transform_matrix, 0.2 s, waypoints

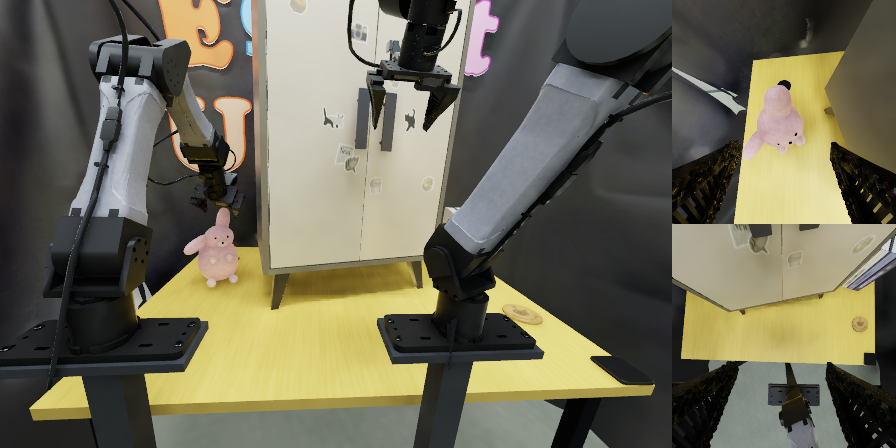R 188 -179 506, 47 0 -88, 0 -100 1, 94. L 532 253 253, 63 10 -77, -2 -99 -14, 94. Camera -307 -13 447, 96 -11 -26, -10 -99 5
right matrix: 0.883 0.004 0.469 0.188 0.006 -1.000 -0.003 -0.179 0.469 0.006 -0.883 0.506; gripper: 0.094
left matrix: 0.780 -0.021 0.626 0.532 -0.103 -0.990 0.096 0.253 0.618 -0.140 -0.774 0.253; gripper: 0.094

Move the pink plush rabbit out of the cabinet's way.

right matrix: 0.883 0.004 0.469 0.188 0.006 -1.000 -0.004 -0.179 0.469 0.006 -0.883 0.506
left matrix: 0.757 -0.007 0.653 0.543 -0.100 -0.989 0.105 0.252 0.646 -0.145 -0.750 0.260
